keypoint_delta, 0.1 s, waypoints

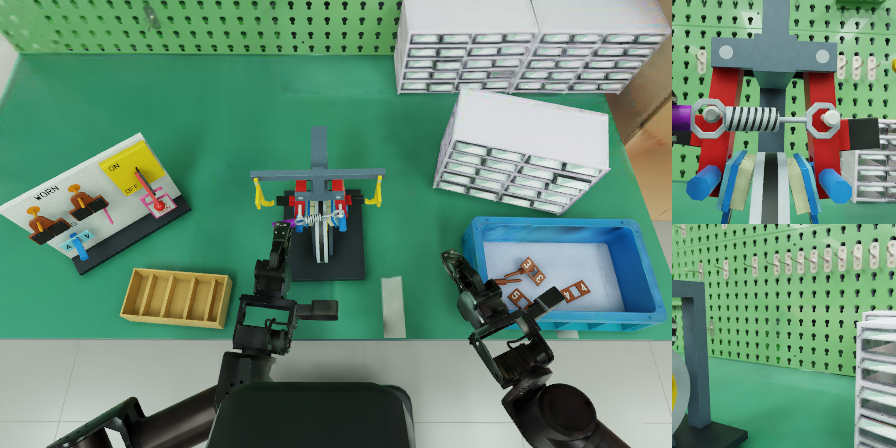R 213 753 286, -42 13 90, 5 99 -12, 0. L -105 764 347, 12 0 99, 1 100 0, 16. Camera 990, 0 90 43, 100 0 0

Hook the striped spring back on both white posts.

R500501500 L485499513516482497516514496
